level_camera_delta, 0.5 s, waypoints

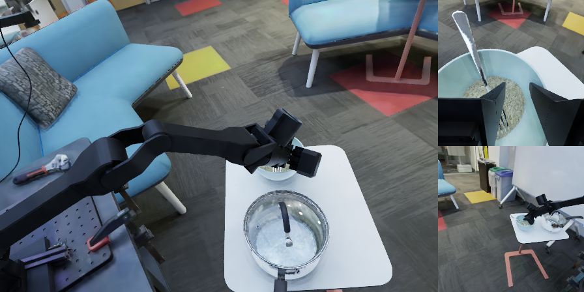R 101 558 492, 46 70 54, 80 -7 -60, 34. Camera 628, -13 70 70, 98 18 0

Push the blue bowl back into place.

R493484499499500500499
